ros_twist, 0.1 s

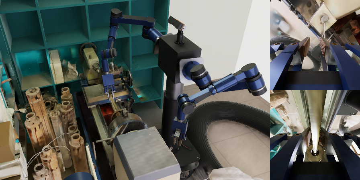R 461 -34 251, 0 48 -88, -100 -1 0, 22. L 197 523 235, 0 0 -100, 71 -70 0, 26. Camera 815 1476 1378, -28 -78 -56, -94 34 0

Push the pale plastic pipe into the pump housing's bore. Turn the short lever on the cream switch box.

right_twist: {linear: {x: -0.001, y: 0.047, z: 0.007}, angular: {x: 0.00, y: 0.00, z: 0.00}}
right_gripper: {position: 0.011}
left_twist: {linear: {x: 0.000, y: 0.000, z: 0.000}, angular: {x: 0.00, y: 0.00, z: 0.00}}
left_gripper: {position: 0.067}
